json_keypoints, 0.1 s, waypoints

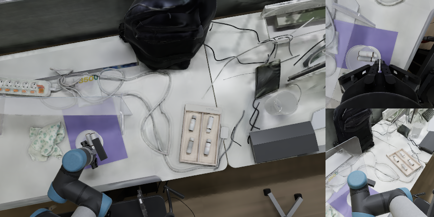R 93 340 119, -1 3 -100, 25 -97 -3, 5. Camera 410 351 1370, 2 10 -99, 98 -19 0
{"arm": {"points": [93.8, 336.8, 239.3, 89.6, 352.2, 119.7, 95.9, 328.5, 119.0]}}

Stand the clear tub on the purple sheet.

{"arm": {"points": [90.8, 338.2, 218.8, 87.5, 351.3, 99.1, 92.7, 331.6, 98.6]}}
